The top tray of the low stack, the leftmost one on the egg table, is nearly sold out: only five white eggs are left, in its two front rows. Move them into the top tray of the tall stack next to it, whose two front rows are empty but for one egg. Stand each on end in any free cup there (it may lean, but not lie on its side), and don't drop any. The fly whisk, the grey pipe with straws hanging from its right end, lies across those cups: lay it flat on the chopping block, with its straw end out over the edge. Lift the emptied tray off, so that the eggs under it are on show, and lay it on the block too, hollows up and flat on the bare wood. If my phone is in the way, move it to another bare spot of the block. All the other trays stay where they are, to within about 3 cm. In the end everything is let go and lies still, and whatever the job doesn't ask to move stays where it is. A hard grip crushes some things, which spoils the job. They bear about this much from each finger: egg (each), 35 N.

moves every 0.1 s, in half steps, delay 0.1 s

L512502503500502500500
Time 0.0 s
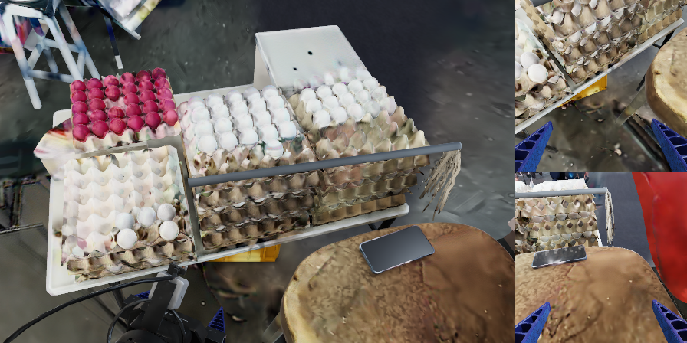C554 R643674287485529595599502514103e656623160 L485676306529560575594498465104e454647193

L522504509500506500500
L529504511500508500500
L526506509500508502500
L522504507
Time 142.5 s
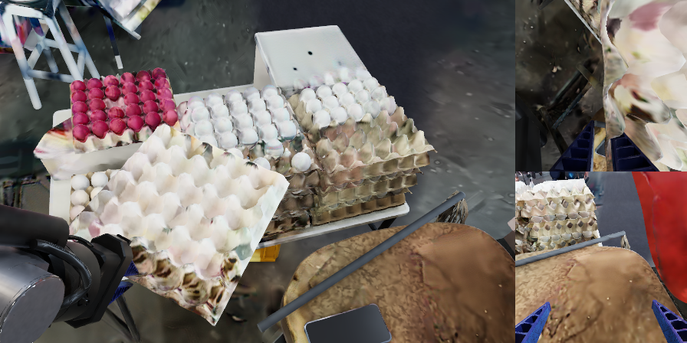C554 R643674287485529595599502514103e656623160 L463654306517590539541457581018e431612221

L530502493502518500490
L530502493502516500490
L526502493500512498490e498490500
L524502493500512498490e498490500
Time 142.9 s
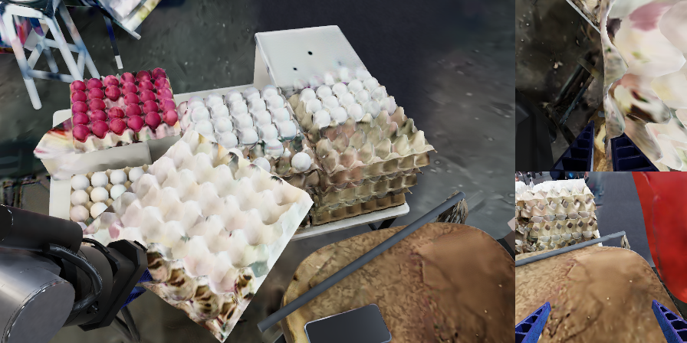C554 R643674287485529595599502514103e656623160 L469654304521590537550457575018e431612222

L524504491500516502490
L528504491500516500490
L530502493500516500490
L526502495500514500490
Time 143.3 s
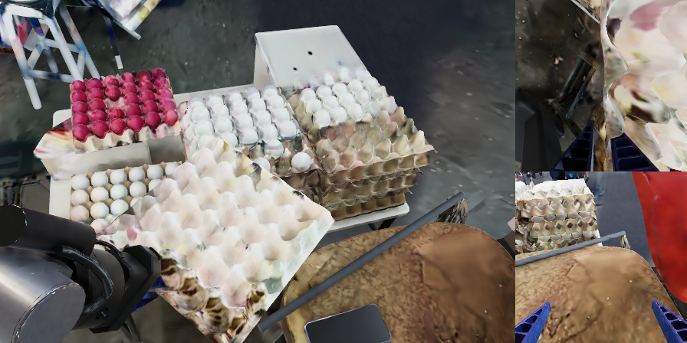C554 R643674287485529595599502514103e656623160 L474655302525590534557457570018e431611222

L526504495500514500490
L528504493502514500490
L530504493502516500490
L532504493500516498490
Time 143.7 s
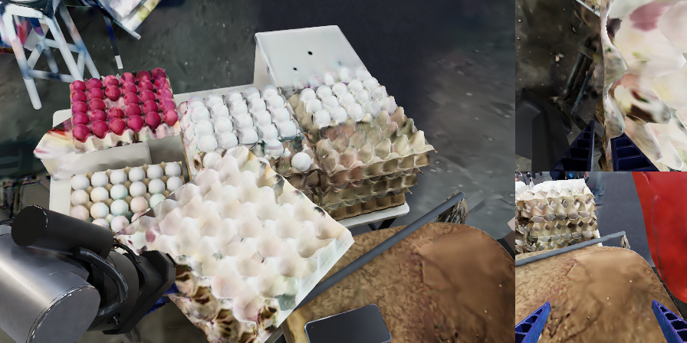C554 R643674287485529595599502514103e656623160 L479656300528590532565457563018e431611224

L528504495500512500490
L526506495500512500490
L528506495500514500490
L530506495500514500490
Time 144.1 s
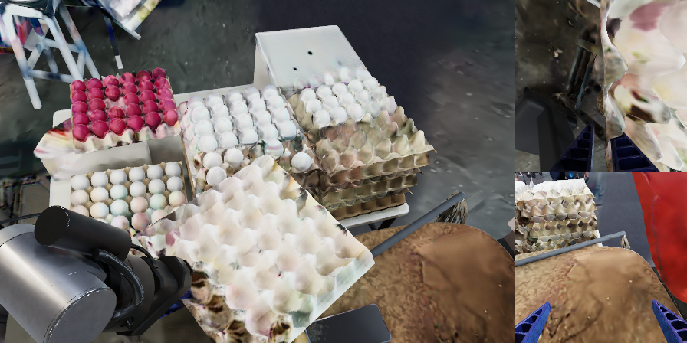C554 R643674287485529595599502514103e656623160 L484657299532590529570457557018e431610226

L530506495502512500490
L528506495502512500490
L526506495500512500490
L526508497500510500490
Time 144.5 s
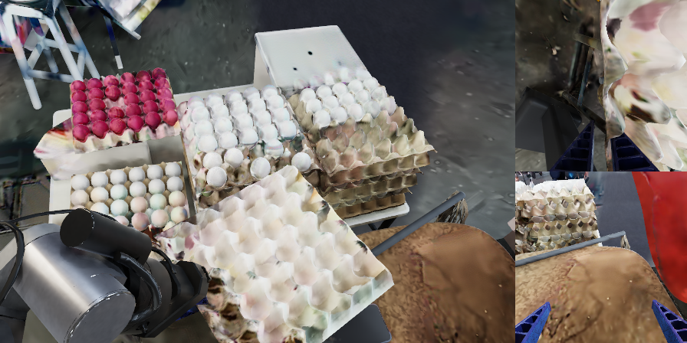C554 R643674287485529595599502514103e656623160 L490659297534590526575457550018e431609228

L528508497500512500490
L528508495500512500490
L528506495500510500490
L528508497500510500490
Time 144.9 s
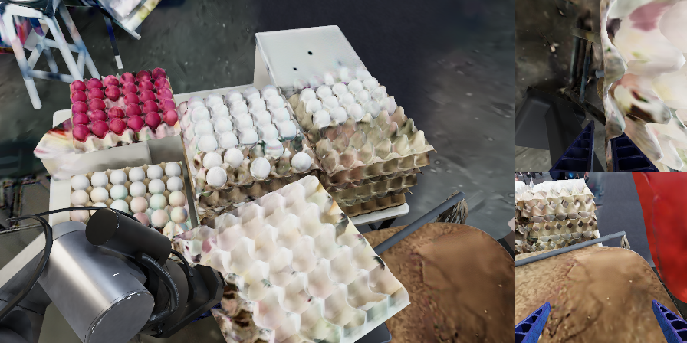C554 R643674287485529595599502514103e656623160 L495661296536591523579458544018e432608231

L528508497502510498490
L528510497502510498490
L528510497500510500490
L524508497500508502490
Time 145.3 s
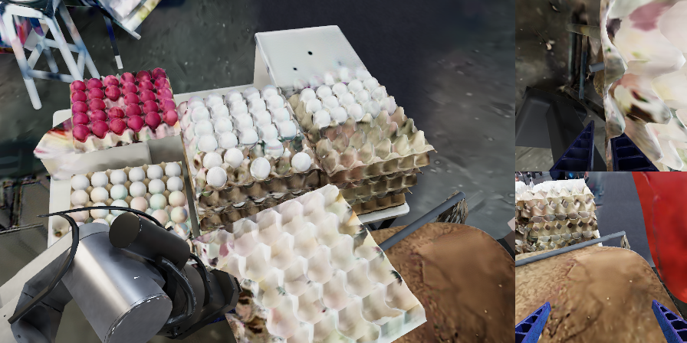C554 R643674287485529595599502514103e656623160 L501663295538590520581457539018e432607234

L524510499500508500490
L526512499500508500490
L526510501502508500490
L528510499502508500490
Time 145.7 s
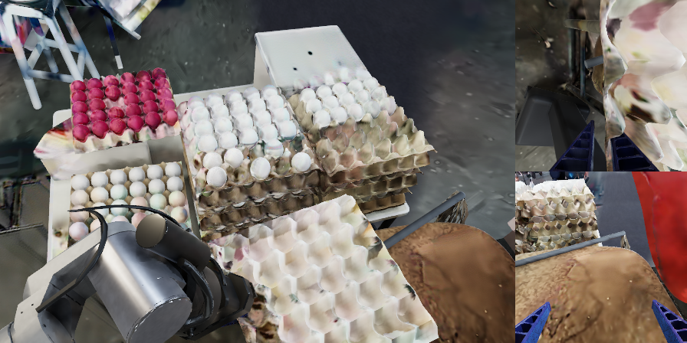C554 R643674287485529595599502514103e656623160 L506665295539590518584457534018e433607238

L528510499500506500490
L528510501500506498490
L526512501500506498490
L524514499500506500490
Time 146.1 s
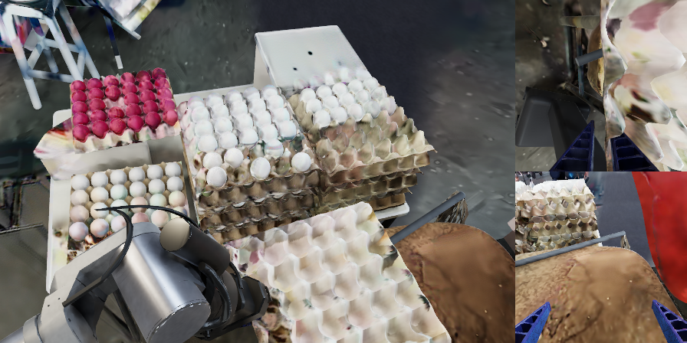C554 R643674287485529595599502514103e656623160 L512668294540590516585457530018e435609242

L526512499500506500490
L526512499500506500490
L524512501
L524514501500504500490
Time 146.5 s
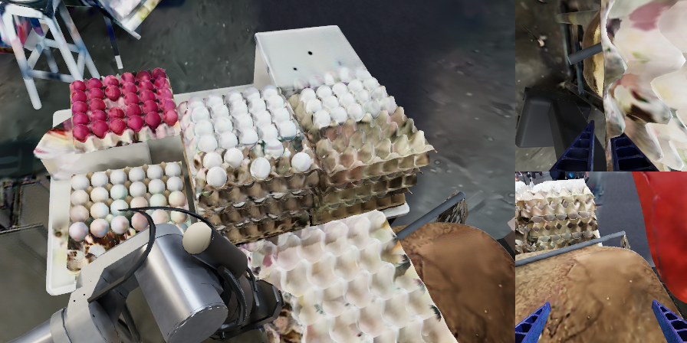C554 R643674287485529595599502514103e656623160 L516670294540590515586457527018e437613246

L526514501502506500490
L526514501
L524512501500504500490
L524514501
